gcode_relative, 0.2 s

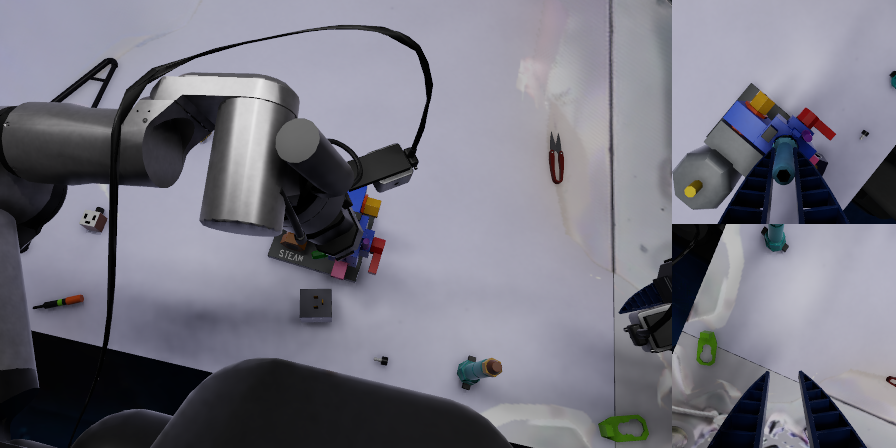R 313 -378 172, -2 18 -98, 87 48 7, 28. L 358 18 190, 22 -27 -94, -79 -61 0, 18. Camera 127 -17 776, 36 8 -93, 22 -98 0

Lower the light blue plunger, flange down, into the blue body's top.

T1 G91 G1 X0.0 Y0.0 Z0.0 A0.0 B0.0 C0.0 S29.2
T2 G91 G1 X0.6 Y0.1 Z-4.1 A0.0 B0.0 C0.0 S0.0
